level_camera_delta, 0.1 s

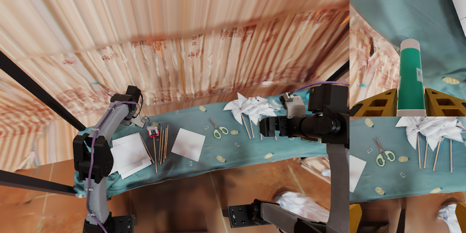R 357 512 256, -2 88 48, 100 -1 7, 93. L -265 748 414, -36 91 20, -28 10 -95, 23. Camera 835, -1 87 50, 100 1 0

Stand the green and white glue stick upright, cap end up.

R500500500 L483498503495505520489
